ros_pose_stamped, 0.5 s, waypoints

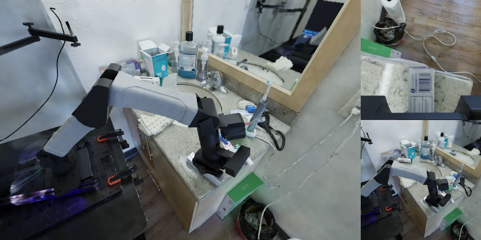R 422 -255 15, 9 -32 -94, -95 -30 2, 31. Camera 205 -445 518, 37 61 -70, 86 -51 1
pose: {position: {x: 0.4224, y: -0.2546, z: 0.0151}, orientation: {x: 0.797, y: -0.581, z: 0.129, w: 0.104}}
gripper: {position: 0.0307}

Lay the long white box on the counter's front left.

pose: {position: {x: 0.4089, y: -0.2399, z: 0.0712}, orientation: {x: 0.803, y: -0.576, z: 0.112, w: 0.106}}
gripper: {position: 0.0198}
